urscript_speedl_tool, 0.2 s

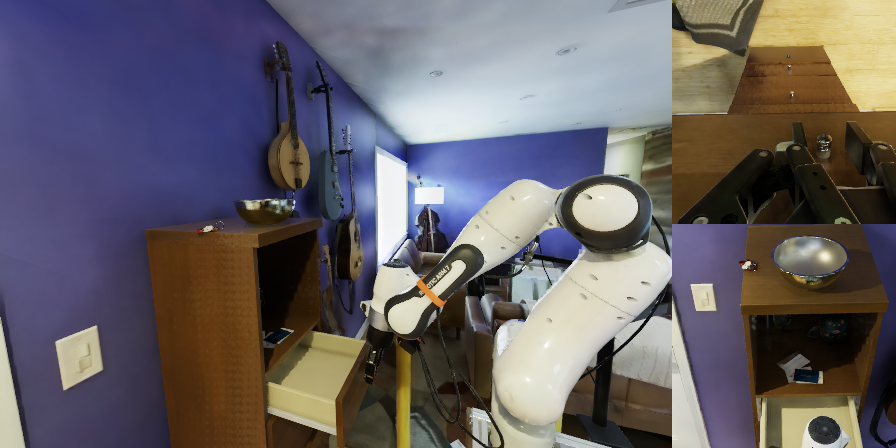R 83 534 728, -20 98 8, -38 -1 -93, 34. Camera 695, 0 12 99, 100 4 0

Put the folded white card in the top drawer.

speedl(in_tool([-0.057, 0.002, -0.182, 0.02, -0.02, 0.03]), a=5)
rq_move(155)
